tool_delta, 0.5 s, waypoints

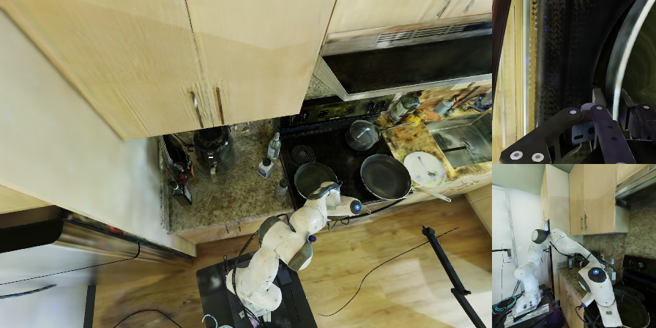R 480 1357 420, -10 92 38, -24 -39 89, 17. Camera 1446, 0 90 44, 100 0 0

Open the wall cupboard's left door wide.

R519516409500495489523
